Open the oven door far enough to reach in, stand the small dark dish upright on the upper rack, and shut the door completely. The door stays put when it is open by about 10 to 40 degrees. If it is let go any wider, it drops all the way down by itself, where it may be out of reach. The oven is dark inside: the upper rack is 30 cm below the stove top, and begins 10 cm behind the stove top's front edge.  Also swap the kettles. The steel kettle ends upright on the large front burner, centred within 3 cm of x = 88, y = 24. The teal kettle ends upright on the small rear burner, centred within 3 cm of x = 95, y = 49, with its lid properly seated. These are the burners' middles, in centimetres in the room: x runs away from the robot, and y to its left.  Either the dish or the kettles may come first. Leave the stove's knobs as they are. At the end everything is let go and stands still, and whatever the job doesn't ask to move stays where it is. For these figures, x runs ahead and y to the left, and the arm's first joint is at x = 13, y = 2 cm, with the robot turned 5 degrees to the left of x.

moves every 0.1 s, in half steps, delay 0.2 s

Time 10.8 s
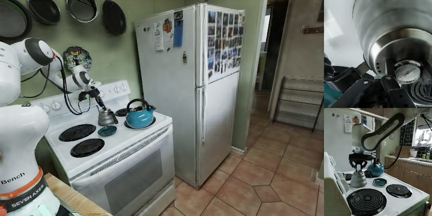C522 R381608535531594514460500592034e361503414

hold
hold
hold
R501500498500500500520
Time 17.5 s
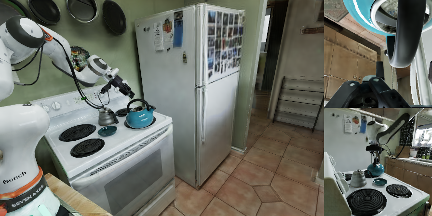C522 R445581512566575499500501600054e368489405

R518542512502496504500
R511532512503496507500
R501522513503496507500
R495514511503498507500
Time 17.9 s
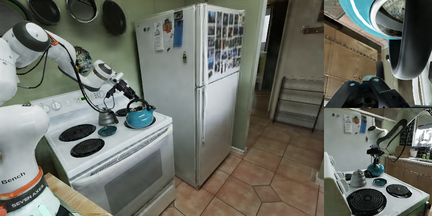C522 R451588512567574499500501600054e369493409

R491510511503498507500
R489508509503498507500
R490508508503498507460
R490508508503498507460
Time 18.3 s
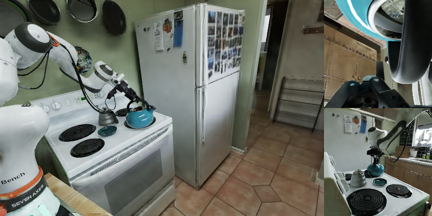C522 R452589512567574500500501600054e369494410

R491508506501496506460
R495504504499496504460
R497502501498498503468
R497502501499498502471
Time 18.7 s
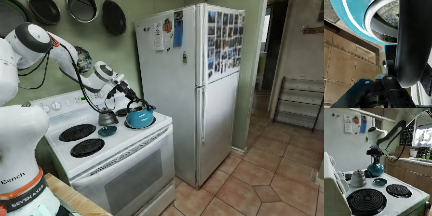C522 R451590513565576501499500600030e370494410

R498502499499498502471
R498502499499498502471
hold
hold
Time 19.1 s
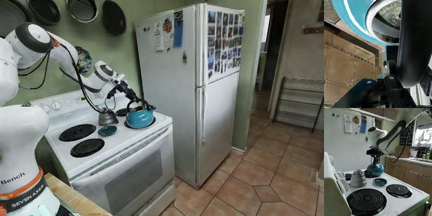C522 R451590513565576501499500600028e370494410

hold
hold
R497478498
R497452498
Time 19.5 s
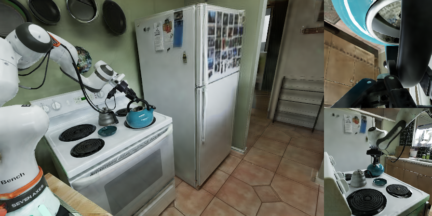C522 R451590513565576501498500600028e370494410

R497434498
R497416498
R501418496
R503422495
R506430494
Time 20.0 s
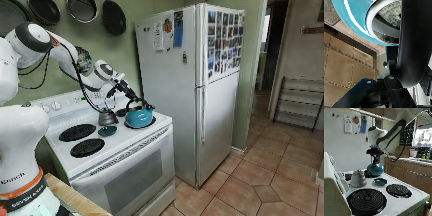C522 R450588514563577502497501600028e370493409

R506438494
R506444494501504496490
R506444494501504496490
R505448496
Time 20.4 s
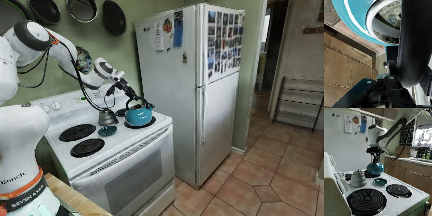C522 R450586514563578502497501600028e371492408

R507458497
R507472497
R507490497
R504504498
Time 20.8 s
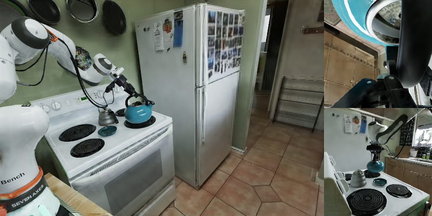C522 R450579513563578501498500600028e371489406

R503510499
R500512500
R502510501
R503508502
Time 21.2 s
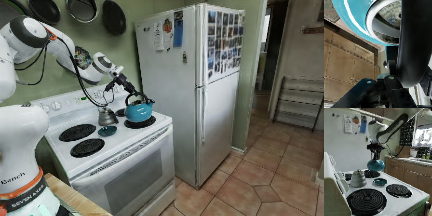C522 R450578513564577501498500600028e371489406

R503504502
R504502505
R501500506
R501498506
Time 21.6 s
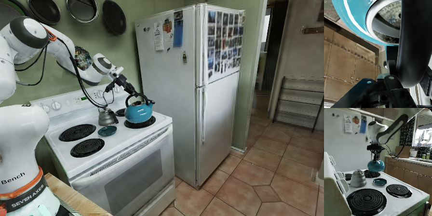C522 R451579513564577500498502600028e371489406

R500498507
R499500504
hold
hold
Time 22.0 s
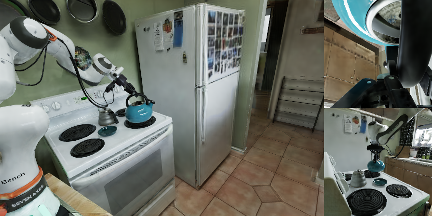C522 R451579513564576501498501600028e370489406

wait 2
R489498524500490500490
R478496548500480500490
R462492583500464500490
R447492611497452501490
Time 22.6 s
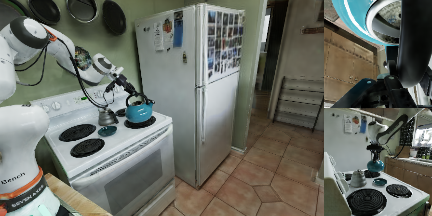C522 R450579514565576502497500600028e370490406

R439490630497444501490
R439492642497440501490
R440494643497436501490
R442496644497436501490
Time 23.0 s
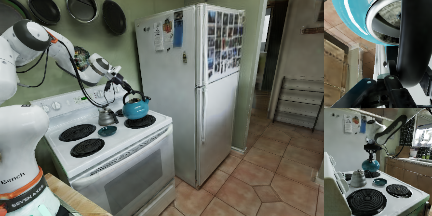C522 R442578528563576517475499597028e370492408

R440500643497434501490
R435502644497432501490
R428506644498430503490
R423510644499426504490
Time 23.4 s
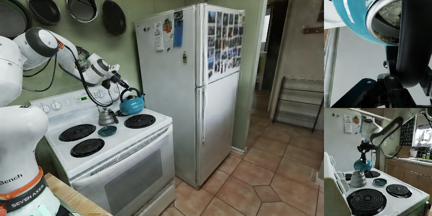C522 R431577548555576536445501584028e373497413

R422512635501426506490
R423514629502426504490
R436518611504436505490
R446520596504446505490
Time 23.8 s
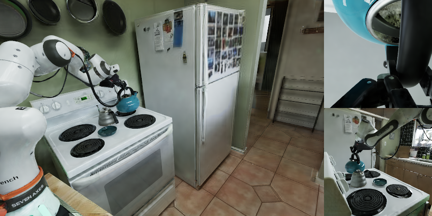C522 R418579565539577551419503558028e379506418

R466528573506464506490
R478536558506478506490
R488536543506490506490
R491532532507494507490
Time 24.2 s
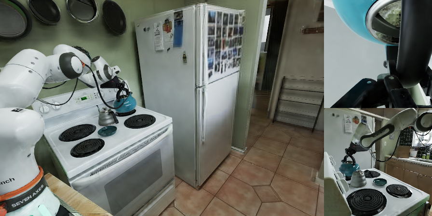C522 R410584576525578558407504536028e385516423

R492524526507496507490
R494516523506496509490
R494514516504498508490
R496512514503498509490
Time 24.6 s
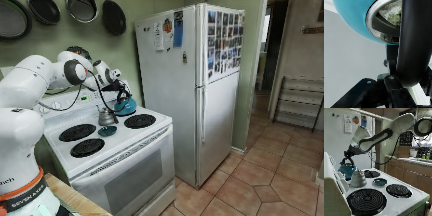C522 R409589579525577559406504534028e385523425

R495512511502498508490
R496512509502498508490
R496512509502498508490
R496512507502498508490
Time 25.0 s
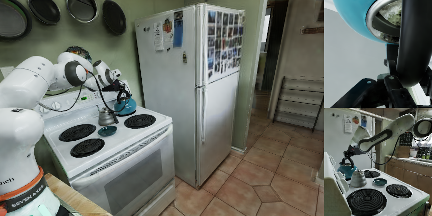C522 R409589579524576560406504534028e385525425

R496512507502498508490
R495510504
R496508502
R494508501
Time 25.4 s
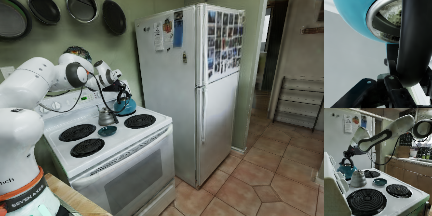C522 R409590580522576560406501534028e386526425

R496506499
R496506499
R497506498
R497506498
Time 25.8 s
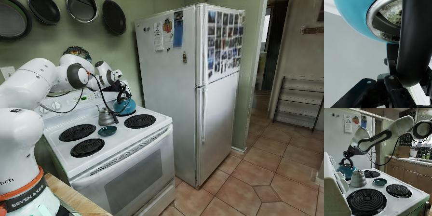C522 R409590581521576561406500533028e386527426

R497506498
R498506496498500499529
R498506496498500499529
R498506496498500499529
R498506496498500499528
R502508494498500499519
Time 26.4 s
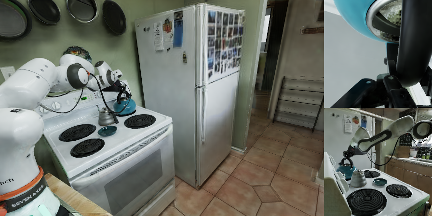C522 R409590581521576561405499533034e386527426

R507508493498502499510
R509508494
R509508494
R509506494
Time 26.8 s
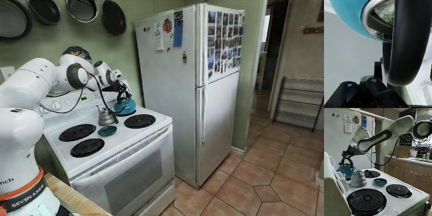C522 R408590581520576562405499532058e386527426

R508504496
R507500497
R504498498
hold
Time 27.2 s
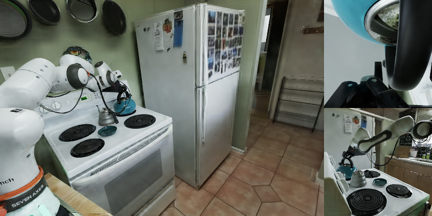C522 R408591581521576561405500532057e386527426

hold
R492478483
R488458468
R479440445493498500500
R471428425484498499500
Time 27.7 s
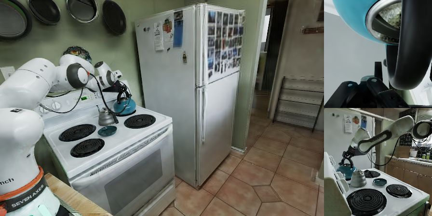C522 R409590581521576562405500532057e386525425

R459444410473492497500
R451470397462488496500
R432508378452480499500
R418534363448474502500
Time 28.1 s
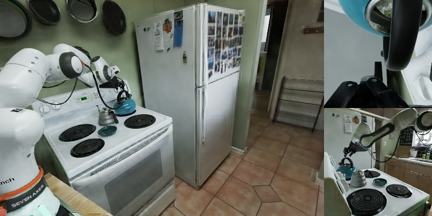C522 R406582574521578559405501532057e384513421

R407552351448470506500
R403558343449466512500
R406554346451466515500
R413546350456466516500
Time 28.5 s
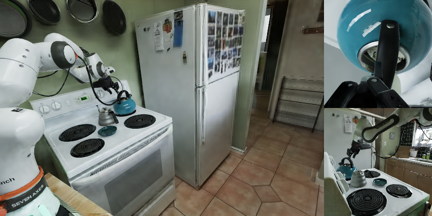C522 R395587558516590541403507521057e382502416

R430530374466470515500
R444520397471474514500
R463504430481482511500
R477494456487488508500
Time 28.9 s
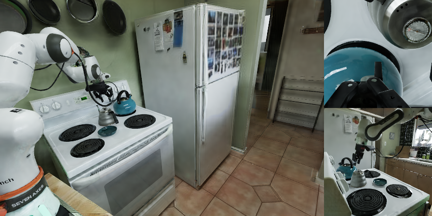C522 R384596540505597524400504506057e382495412

R483488474494492506500
R487488484497494505500
R487488487497494505500
R486488488497494505500
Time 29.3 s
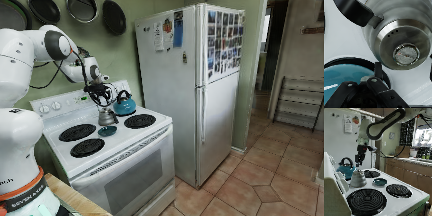C522 R382598535503598519400502502057e383493410

R489488491497496505500
R494490494
R498496496
hold
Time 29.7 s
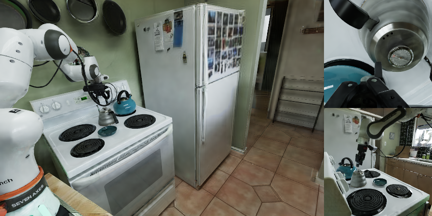C522 R380596533500598518400500500057e383492409

hold
hold
hold
hold
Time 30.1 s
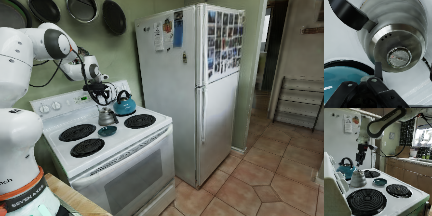C522 R380596533500598517400500500057e384492409

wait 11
R500524507
R500550514
R501568517
R501578524
R501566527
R501550527
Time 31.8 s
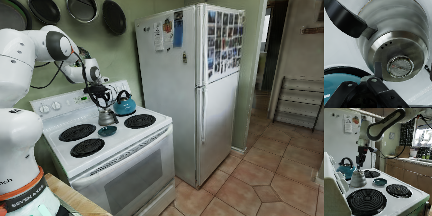C522 R380602532499599516400499500057e384494410

R502528526
R503510521
R502506518
R503506517
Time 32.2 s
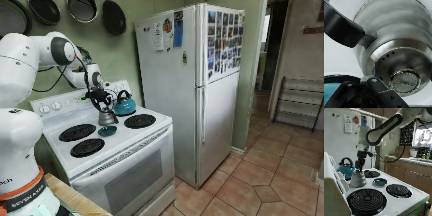C522 R379609533498599516400498500057e384498413

R502506516503500495460
R502506516502500497460
R501508513502500497460
R502512508502500497460
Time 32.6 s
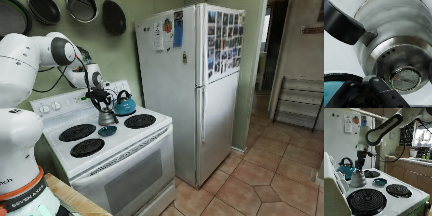C522 R380608534498599517400498500049e384498414

R501514503499500497465
R501514503499500497466
R502514501501500498466
R502514501501500498466
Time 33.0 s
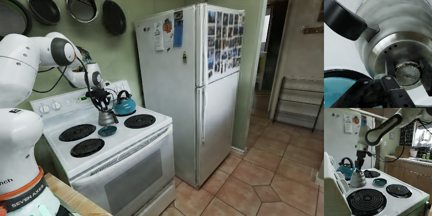C522 R380608535499598517400499500034e384499414

R502514501
R503514499
R503514499
R503514499
R503496499
R503478499
R503452499
R503426499
R503414499
R503408495
R503420488
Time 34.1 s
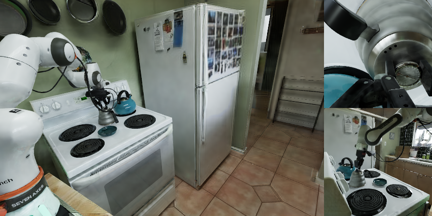C522 R379606537499598518400499500034e384498414

R503436485
R501452484
R501460484
R501462484
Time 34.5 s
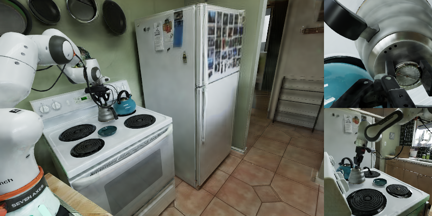C522 R380601538500598519400500500034e383497413

R503462485
R503464485
R502470487
R502484489
